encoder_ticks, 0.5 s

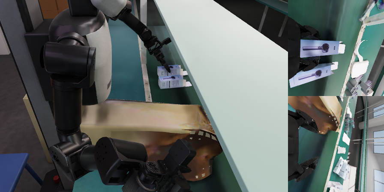R joints 4 -7 -46 -128 31 47 92, 381 -442 217, 75 31 -59, 38 -93 -1, 92. L joints 99 106 56 -63 109 16 -19, 457 583 34, 55 -15 -82, 10 -97 24, 58. Camera 181 -809 818, 6 81 -58, 100 -7 0
2088,1963,1529,588,2405,2588,3092,92,3179,3251,2681,1336,3292,2233,1827,58

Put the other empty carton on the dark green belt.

2088,1963,1529,588,2405,2588,3092,92,3209,3274,2676,1364,3308,2212,1813,58
